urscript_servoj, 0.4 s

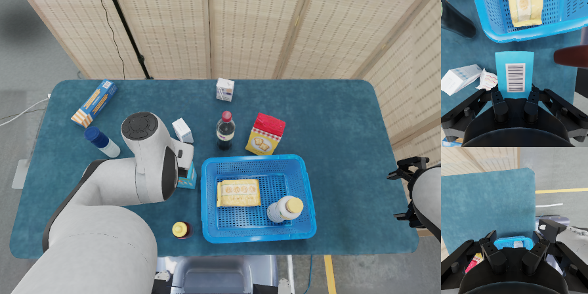R joints -8 -24 -13 -142 -6 119 26, 385 -406 299, 0 0 -100, -100 -3 0, 84. L joints -105 19 91 -149 -32 144 59, 427 180 124, 1 1 -100, -100 2 -1, 52. Camera 245 10 848, 36 2 -93, 11 -99 2
servoj([-0.1417, -0.4143, -0.2281, -2.4807, -0.1080, 2.0697, 0.4621]) # right
rq_move(2) # right
servoj([-1.8249, 0.3242, 1.5923, -2.5937, -0.5512, 2.5147, 1.0364]) # left
rq_move(100) # left

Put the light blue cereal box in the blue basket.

rq_move(0) # right
servoj([-1.9394, 0.3475, 1.7138, -2.5879, -0.5550, 2.4547, 1.0204]) # left
rq_move(219) # left
